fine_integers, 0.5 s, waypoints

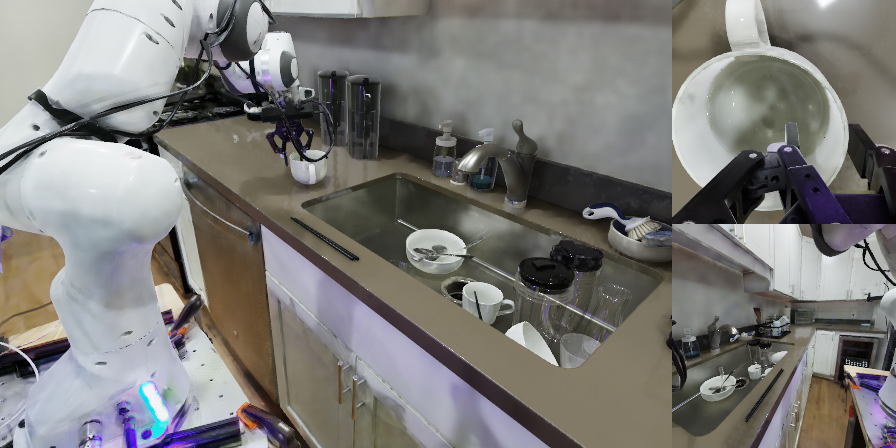R 577 479 60, 6 -4 -100, -82 57 -7, 41. Camera -17 -506 467, 53 70 -48, 79 -61 -1
57711,47851,6036,-14382,27484,-991,4062

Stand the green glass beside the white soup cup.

56562,45502,11986,-13598,28013,-1109,3987
